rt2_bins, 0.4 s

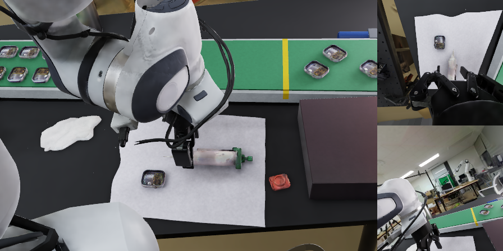R 383 -86 66, 2 0 -100, 100 -4 2, 67. Camera -123 -204 748, 63 14 -76, 9 -99 -11

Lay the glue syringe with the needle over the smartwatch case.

0 134 113 116 129 127 127 61
